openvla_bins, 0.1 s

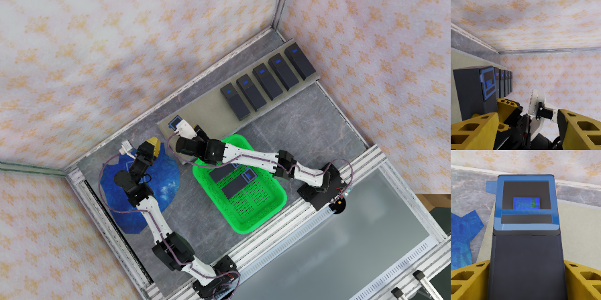R -150 -60 1285, -42 -39 82, 72 -69 5, 55. L -261 -31 1194, 50 -85 13, 5 -13 -99, 52. Camera 1424, 0 -13 -99

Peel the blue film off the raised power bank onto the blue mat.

129 127 124 128 128 125 38 129 127 128 128 128 129 142
